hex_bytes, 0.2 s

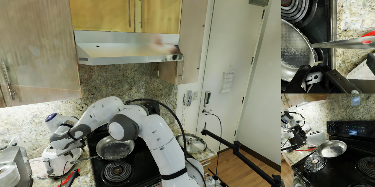R -415 677 792, 18 94 29, -88 29 -38, 71. Camera 903, 0 31 95, 100 0 0

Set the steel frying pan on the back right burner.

8267038458467D36381D3
